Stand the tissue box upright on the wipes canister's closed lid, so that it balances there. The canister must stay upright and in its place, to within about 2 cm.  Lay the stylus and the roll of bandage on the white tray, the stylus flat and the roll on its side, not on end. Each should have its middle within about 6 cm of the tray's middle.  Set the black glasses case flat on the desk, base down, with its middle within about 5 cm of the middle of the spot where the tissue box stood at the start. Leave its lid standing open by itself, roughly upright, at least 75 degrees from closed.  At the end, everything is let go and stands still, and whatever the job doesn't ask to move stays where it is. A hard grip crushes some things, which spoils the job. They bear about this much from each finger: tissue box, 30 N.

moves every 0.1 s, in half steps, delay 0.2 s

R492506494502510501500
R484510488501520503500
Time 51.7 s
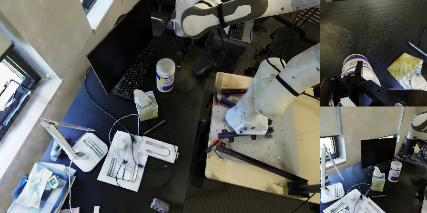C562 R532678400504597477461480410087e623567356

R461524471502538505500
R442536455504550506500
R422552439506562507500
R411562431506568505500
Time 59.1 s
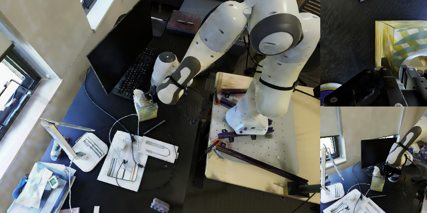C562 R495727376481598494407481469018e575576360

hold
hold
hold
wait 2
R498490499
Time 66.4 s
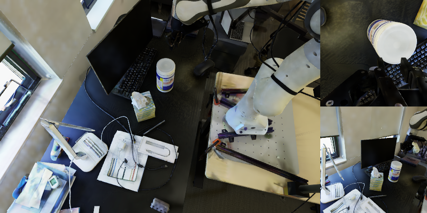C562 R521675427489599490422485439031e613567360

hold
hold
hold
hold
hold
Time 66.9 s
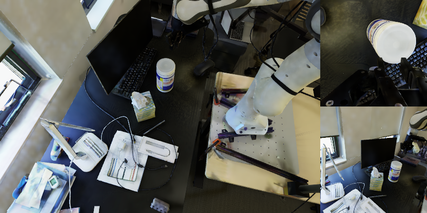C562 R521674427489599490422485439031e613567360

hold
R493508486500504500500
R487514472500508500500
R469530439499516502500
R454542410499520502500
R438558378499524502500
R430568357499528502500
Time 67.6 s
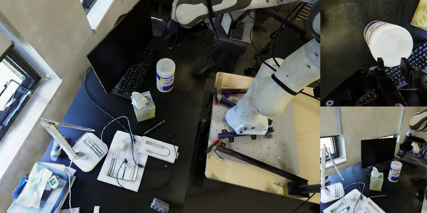C562 R518677421488599490420484442031e613567359

R426576348499530502500
R426580348499530502500
R427588360499528502500
R430594372500528500500
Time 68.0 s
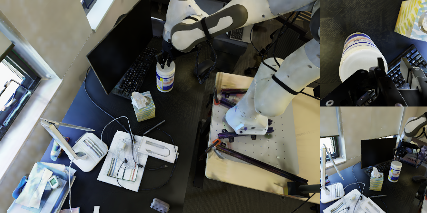C562 R507687399484598491414482452031e610567357

R439594400500524500500
R446590422498522499500
R456580448498516499500
R463572465499514497500
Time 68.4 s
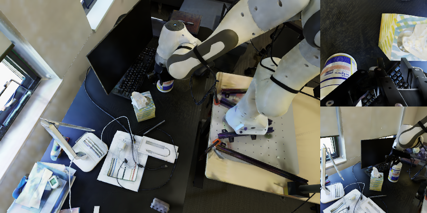C562 R499699381482598493410481461031e602567356

R471560477499512497500
R473550483499510497500
R475534488498508499500
R476522491
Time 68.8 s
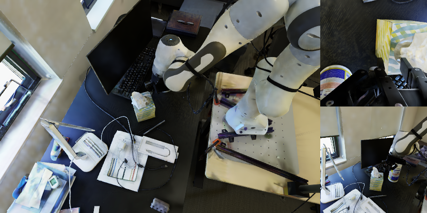C562 R497708378482598494408481466031e594569357

R477514492
R480510491
R480508491
R485508491
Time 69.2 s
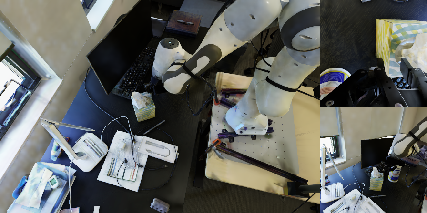C562 R496709377482598494408480467031e591569357

R489508495
R495506497
hold
hold
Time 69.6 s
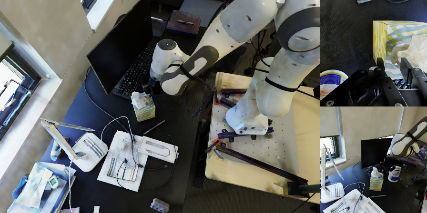C562 R494711376482598493407481468031e589570357

hold
R504496502
R504496502
R504496502
R504496502
R504496502
R504496502
R502496501
R503496499
R503496499
R503498499
R503498499
R505500498
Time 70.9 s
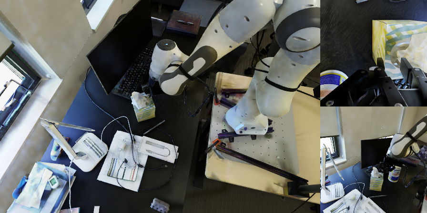C562 R494711376482598493407481469031e588570357

R505500498
R505500498
R503500499
R503500499
hold
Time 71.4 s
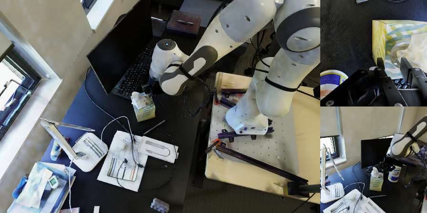C562 R494710376482598493407481469031e589570357

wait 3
R498506499
R496512498
R494518499
R492522498
R489528499
R488526501
R486530502
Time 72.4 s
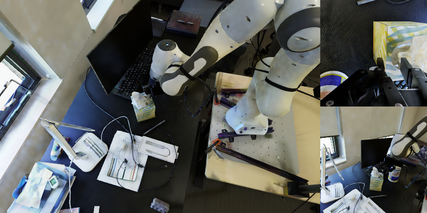C562 R494711376482598493407481469031e588570357

R486530502
R484532501
R482534500
R482536500
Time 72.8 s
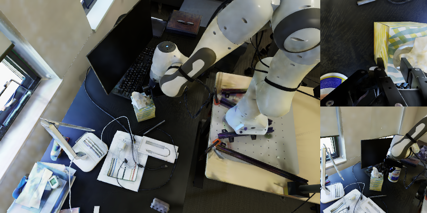C562 R495713376482598493407481469031e587571357

R479536501
R479532501
R479530501
R477528502
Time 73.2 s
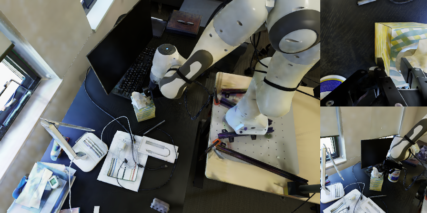C562 R495716375483598493407481469031e584572357

R477528502
R477530502
R477530502
R477530502
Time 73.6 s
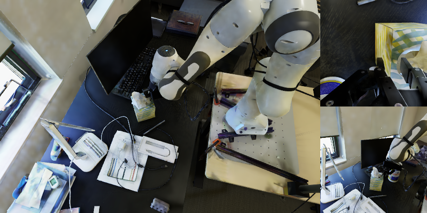C562 R494718375483598493407481469031e582572358

R477532502
R477534502
R479536503
R479538503
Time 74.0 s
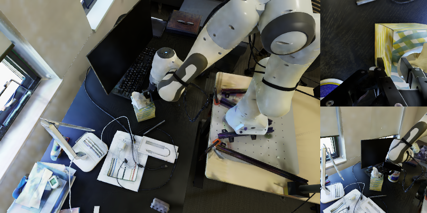C562 R494720375482598493407481469031e580573358

R480540504
R480538504
R480532506
R481524507
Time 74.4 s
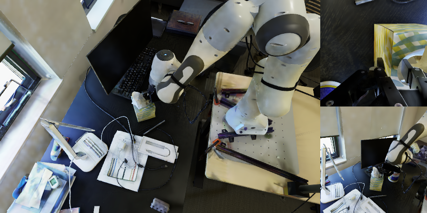C562 R493723374482598493407481469031e577575358

R483520508
R483516508
R483516508
R483514508
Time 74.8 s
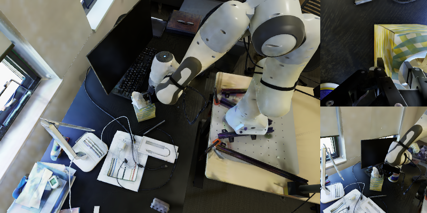C562 R493725374483598493407482469031e576576358

R486514507
R489512506
R495508502
hold
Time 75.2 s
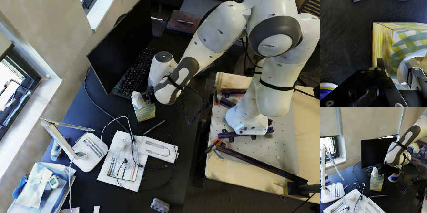C562 R491726375482598493407481468031e574576359

hold
R501496498
R503494499
R503494499
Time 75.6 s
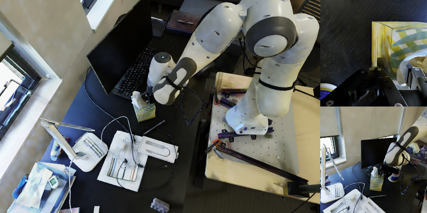C562 R490727375482598493407481468031e573577359

R503496499
R503496499
R503496499
R503496499
R503496499
R503496499
R503496499
R503496499
R504498500
R504498500
R505500498
R504500500
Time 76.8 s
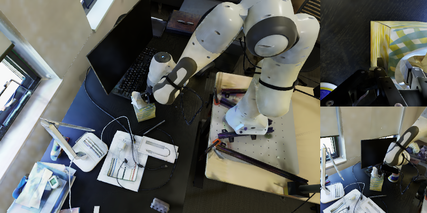C562 R490726375482598493407481468031e573577359

hold
hold
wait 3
R500500500500500500487
R500500500500500500487
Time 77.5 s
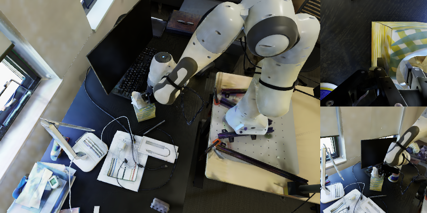C562 R491726375482598493407481468031e573577359

R500500500500500500489
hold
hold
hold
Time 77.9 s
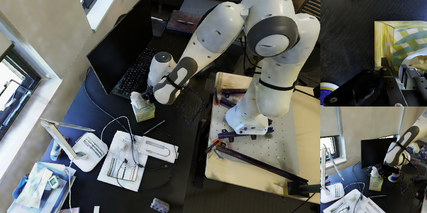C562 R491726375482598493407481468018e573577359

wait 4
R497490496
R493478497
R493458497
R493438497
R496430500
